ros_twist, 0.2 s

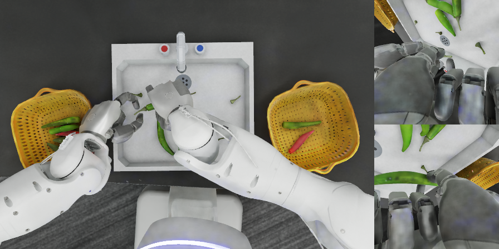R 471 83 113, -4 21 -98, -99 -16 1, 13, tips -43 -84 193, -41 -102 192, -24 -75 101, -4 -76 95, 16 -83 86. L 454 127 118, 11 -56 -82, 86 47 -20, 13, tips -41 82 195, -41 102 194, -21 73 101, -1 75 98, 17 80 87. Camera 435 -1 856, -2 1 -100, 1 -100 -1

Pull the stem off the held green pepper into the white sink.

right_twist: {linear: {x: 0.000, y: 0.000, z: 0.000}, angular: {x: 0.00, y: 0.00, z: 0.00}}
right_gripper: {position: 0.013}
right_thumb: {thumb_x: 0.000, thumb_y: 0.000, thumb_z: 0.000}
right_index: {index_x: 0.000, index_y: 0.000, index_z: 0.000}
right_middle: {middle_x: 0.000, middle_y: 0.000, middle_z: 0.000}
right_ring: {ring_x: 0.000, ring_y: 0.000, ring_z: 0.000}
right_little: {little_x: 0.000, little_y: 0.000, little_z: 0.000}
left_twist: {linear: {x: 0.000, y: 0.003, z: -0.007}, angular: {x: 0.00, y: -0.01, z: 0.03}}
left_gripper: {position: 0.013}
left_thumb: {thumb_x: 0.000, thumb_y: 0.000, thumb_z: 0.000}
left_index: {index_x: 0.000, index_y: 0.000, index_z: 0.000}
left_middle: {middle_x: 0.000, middle_y: 0.000, middle_z: 0.000}
left_ring: {ring_x: 0.000, ring_y: 0.000, ring_z: 0.000}
left_little: {little_x: 0.000, little_y: 0.000, little_z: 0.000}
